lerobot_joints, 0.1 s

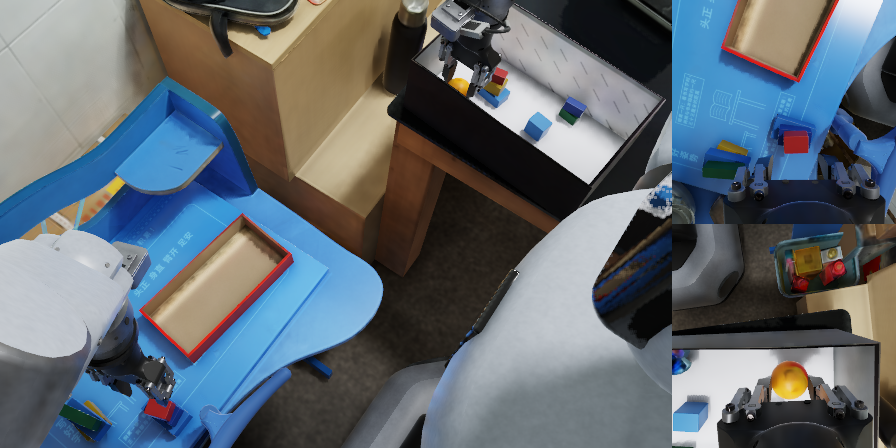R joints -89 -16 31 108 21 -23 -59, 327 -438 56, 0 1 -100, 99 -13 0, 39. L joints -67 -80 137 -102 -97 33 26, 403 221 64, -12 16 -98, -94 -34 6, 51. Camera 126 184 912, 24 -33 -91, -81 -58 0
{"right_j1.pos": -89.0, "right_j2.pos": -15.9, "right_j3.pos": 31.1, "right_j4.pos": 108.3, "right_j5.pos": 20.6, "right_j6.pos": -23.4, "right_j7.pos": -59.2, "right_grip.pos": 44, "left_j1.pos": -67.0, "left_j2.pos": -80.5, "left_j3.pos": 137.5, "left_j4.pos": -101.6, "left_j5.pos": -96.5, "left_j6.pos": 33.4, "left_j7.pos": 26.2, "left_grip.pos": 57}

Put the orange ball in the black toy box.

{"right_j1.pos": -91.6, "right_j2.pos": -16.4, "right_j3.pos": 32.0, "right_j4.pos": 107.7, "right_j5.pos": 21.5, "right_j6.pos": -23.1, "right_j7.pos": -57.3, "right_grip.pos": 38, "left_j1.pos": -65.4, "left_j2.pos": -80.1, "left_j3.pos": 137.6, "left_j4.pos": -101.5, "left_j5.pos": -97.0, "left_j6.pos": 33.0, "left_j7.pos": 24.5, "left_grip.pos": 52}
